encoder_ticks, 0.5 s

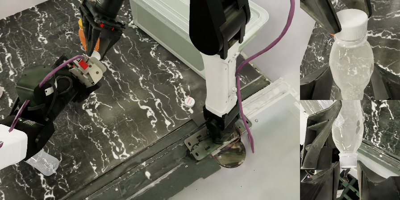R joints 14 108 101 -77 -42 24, 298 -101 203, -8 66 -75, -15 -75 -64, 29. L joints -51 94 47 30 2 39, 315 -49 136, 58 -76 -30, -73 -33 -60, 56. Camera -116 -3 705, 40 -25 -88, -53 -85 0
2213,3273,3194,1175,1574,2321,29,1469,3119,2579,2391,2072,2493,56

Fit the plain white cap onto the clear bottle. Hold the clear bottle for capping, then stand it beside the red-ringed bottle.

2133,3079,2826,1514,1419,2958,22,1468,3113,2581,2409,2068,2494,46
